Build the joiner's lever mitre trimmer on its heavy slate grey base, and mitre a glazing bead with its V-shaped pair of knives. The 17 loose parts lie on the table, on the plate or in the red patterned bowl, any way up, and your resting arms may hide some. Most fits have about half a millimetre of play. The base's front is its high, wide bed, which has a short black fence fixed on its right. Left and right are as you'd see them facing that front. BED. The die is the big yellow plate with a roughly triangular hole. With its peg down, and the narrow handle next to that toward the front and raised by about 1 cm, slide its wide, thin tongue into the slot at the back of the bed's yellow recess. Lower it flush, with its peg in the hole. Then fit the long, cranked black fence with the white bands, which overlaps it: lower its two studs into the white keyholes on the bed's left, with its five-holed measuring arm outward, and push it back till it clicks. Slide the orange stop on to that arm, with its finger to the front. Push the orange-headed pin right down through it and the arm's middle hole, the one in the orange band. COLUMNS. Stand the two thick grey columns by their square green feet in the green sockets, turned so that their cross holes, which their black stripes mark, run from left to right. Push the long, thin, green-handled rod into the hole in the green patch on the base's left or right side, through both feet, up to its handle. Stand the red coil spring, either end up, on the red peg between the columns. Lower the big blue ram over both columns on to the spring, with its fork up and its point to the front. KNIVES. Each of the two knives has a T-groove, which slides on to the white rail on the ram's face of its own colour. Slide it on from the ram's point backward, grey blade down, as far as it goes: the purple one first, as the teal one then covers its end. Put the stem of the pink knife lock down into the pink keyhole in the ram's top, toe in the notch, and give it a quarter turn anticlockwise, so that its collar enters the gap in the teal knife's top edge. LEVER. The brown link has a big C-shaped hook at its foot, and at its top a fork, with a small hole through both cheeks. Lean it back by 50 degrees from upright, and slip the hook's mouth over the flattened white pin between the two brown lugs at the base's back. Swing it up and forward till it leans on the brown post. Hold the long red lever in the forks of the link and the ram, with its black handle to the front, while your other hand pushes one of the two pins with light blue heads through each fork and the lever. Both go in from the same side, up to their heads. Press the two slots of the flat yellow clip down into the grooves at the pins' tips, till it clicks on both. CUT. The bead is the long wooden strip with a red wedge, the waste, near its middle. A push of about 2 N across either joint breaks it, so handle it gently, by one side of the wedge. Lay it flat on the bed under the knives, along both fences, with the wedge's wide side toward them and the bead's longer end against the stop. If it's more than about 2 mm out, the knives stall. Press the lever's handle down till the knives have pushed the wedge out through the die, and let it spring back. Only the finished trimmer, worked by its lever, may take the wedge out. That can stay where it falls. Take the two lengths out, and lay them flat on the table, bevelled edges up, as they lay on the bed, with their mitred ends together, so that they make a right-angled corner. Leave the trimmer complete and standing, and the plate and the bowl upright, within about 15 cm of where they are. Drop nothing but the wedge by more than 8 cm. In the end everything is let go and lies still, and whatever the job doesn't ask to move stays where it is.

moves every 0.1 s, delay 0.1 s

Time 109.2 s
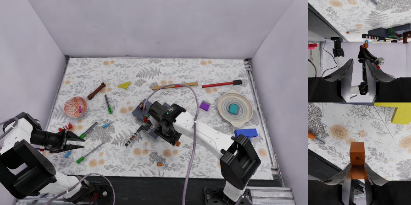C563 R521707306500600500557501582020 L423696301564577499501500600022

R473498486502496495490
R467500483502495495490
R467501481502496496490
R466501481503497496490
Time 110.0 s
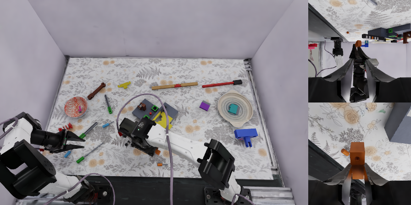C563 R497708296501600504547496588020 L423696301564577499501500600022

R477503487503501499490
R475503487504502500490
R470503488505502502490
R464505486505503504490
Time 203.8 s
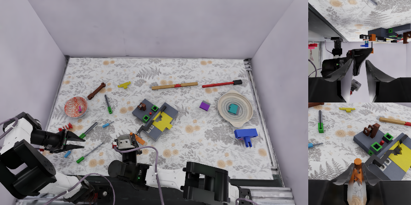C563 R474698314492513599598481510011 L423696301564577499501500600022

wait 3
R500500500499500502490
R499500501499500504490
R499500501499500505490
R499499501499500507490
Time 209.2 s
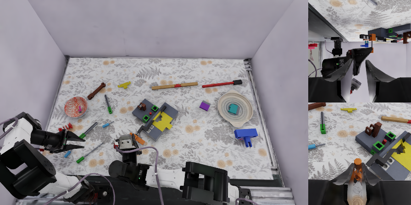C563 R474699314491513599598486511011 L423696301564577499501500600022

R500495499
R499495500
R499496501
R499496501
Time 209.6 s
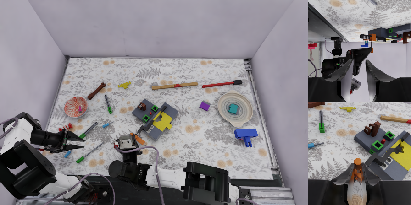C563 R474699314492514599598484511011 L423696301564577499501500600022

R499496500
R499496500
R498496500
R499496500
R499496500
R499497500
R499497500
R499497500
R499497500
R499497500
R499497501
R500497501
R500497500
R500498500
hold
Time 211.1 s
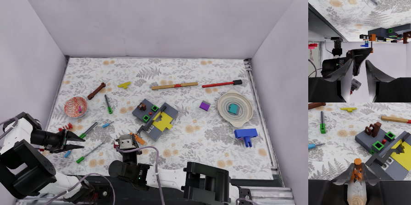C563 R474698314491514599598485511011 L423696301564577499501500600022

hold
hold
hold
R502501501500500501490
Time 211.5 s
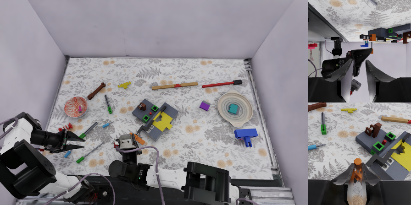C563 R474698314491514599598486511011 L423696301564577499501500600022

R503501502499500503490
R504500503499500504490
R503499503499500506490
R503498504499500507490
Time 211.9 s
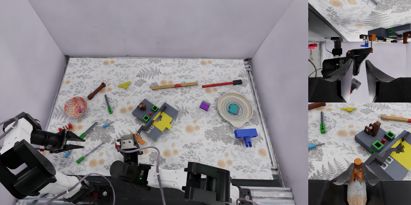C563 R475698314491514599599487511011 L423696301564577499501500600022

R502499504498500507490
R502500504498500507490
R502500503498499508490
R503501503498499507490
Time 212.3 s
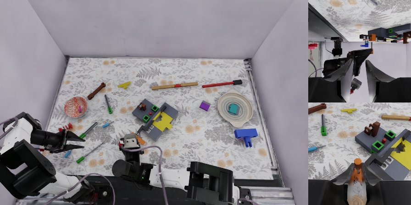C563 R476698314490514599599493511011 L423696301564577499501500600022

R502501503498499507490
R500501503499500506490
R499502503499500504490
R498502502
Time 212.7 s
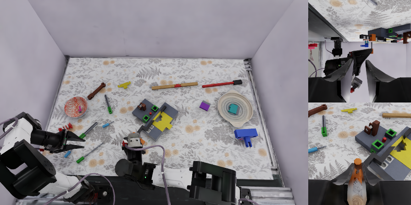C563 R477698314489515598599498511011 L423696301564577499501500600022

R499502502
R499502502
R499502502
R499503502
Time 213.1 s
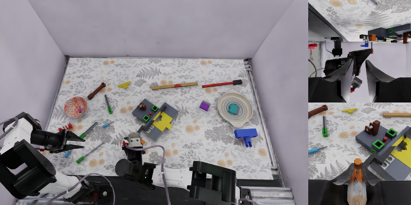C563 R477698314489515598599499511011 L423696301564577499501500600022

R499502502
R499502502
R499502501
R499502501
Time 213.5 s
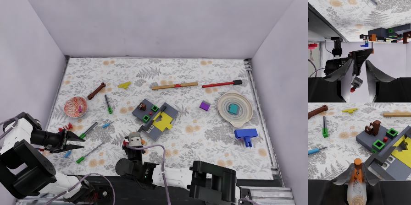C563 R477698315489515598599500511011 L423696301564577499501500600022

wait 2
R499502500
R499503500
R499503499
R499504499
R499504499
R499505499
R498506499
R498506498
R498507498
R498507498
R498506498
R498506498
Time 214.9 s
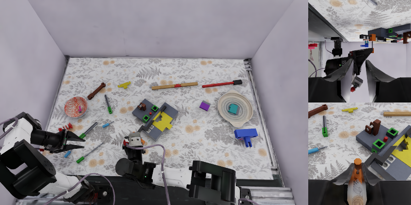C563 R477698315489515598599500511011 L423696301564577499501500600022

R498505498
R498505498
R499504499
hold
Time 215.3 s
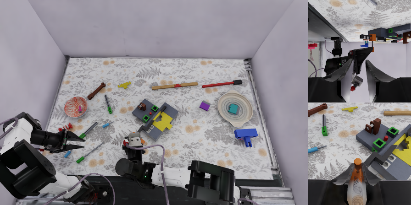C563 R477700315489515598599500511011 L423696301564577499501500600022

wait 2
R500499499
R499498499
R499499498
R499499498
R499499497
R498499497
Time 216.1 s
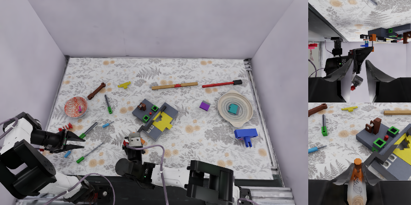C563 R476700315489515598599500511011 L423696301564577499501500600022

R498499496
R498499496
R498499495
R498499494
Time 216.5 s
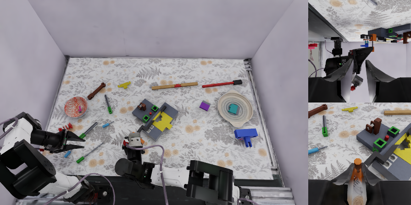C563 R476700315489515598599501511011 L423696301564577499501500600022

R498500494
R498500494
R499501494
R499502494
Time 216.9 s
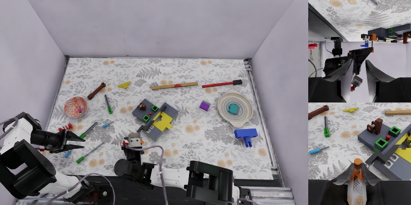C563 R475699315489514598599502511011 L423696301564577499501500600022

R499502494
R499502494
R499502494
R499501494
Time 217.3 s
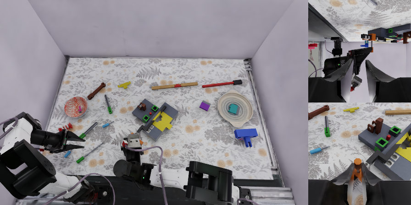C563 R475699314489514598599503510011 L423696301564577499501500600022

R500502494
R500502495
R501502495
R501502496500499497490
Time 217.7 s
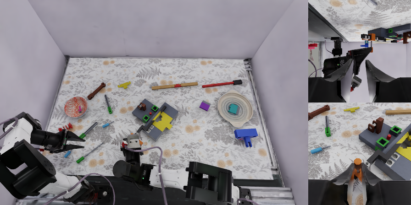C563 R475699314489514598599503510011 L423696301564577499501500600022

R501502496500499497490
R501502496
R501502497
R502501498
R502501499
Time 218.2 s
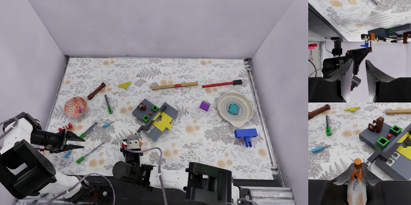C563 R474699313489514598599502511011 L423696301564577499501500600022

R501501499
hold
hold
hold
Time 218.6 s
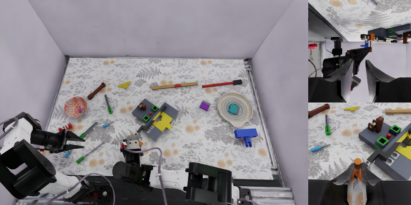C563 R475699313489515598599501511011 L423696301564577499501500600022

hold
hold
hold
hold
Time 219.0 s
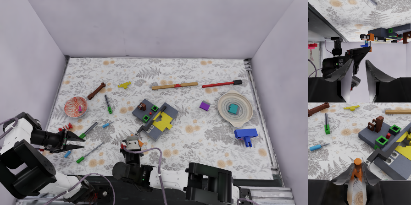C563 R475700312489515598599500511011 L423696301564577499501500600022

R500500501
R499501501
R499502501
R499503501
R499505501
R499506501
R499508501
R499510500
R499512501
R500512501
R500512500
R500512500
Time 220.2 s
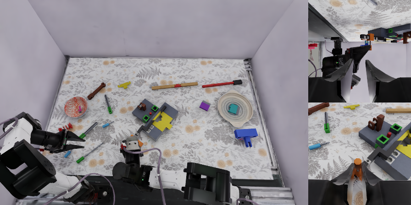C563 R474701312489515598599500511011 L423696301564577499501500600022

R500512501
R500512501
R500512501
R500512501
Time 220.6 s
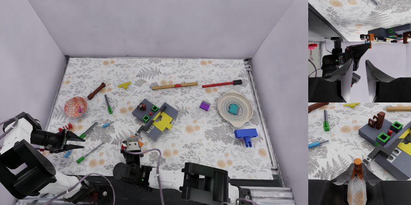C563 R474703312489515598599499511011 L423696301564577499501500600022

R500510501
R500508501
R500505501
R500505501
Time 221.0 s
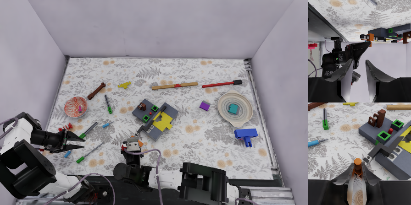C563 R474705312489515598599499511011 L423696301564577499501500600022

R500504501
R500503501
hold
hold
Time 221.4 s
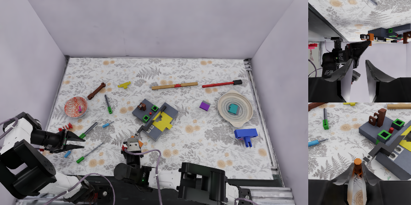C563 R474706312489514598599500511011 L423696301564577499501500600022

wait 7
R500501501500501500490
R499501502500502500490
R499501502
R499501503500503500490
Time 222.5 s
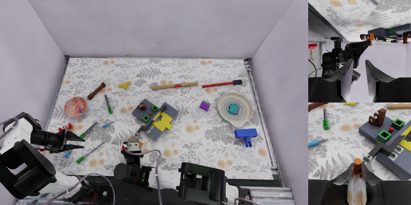C563 R474706312489514598599501511011 L423696301564577499501500600022

R498501502499503500490
R498501502499504499490
R498500502499503499490
R498500502499503499490
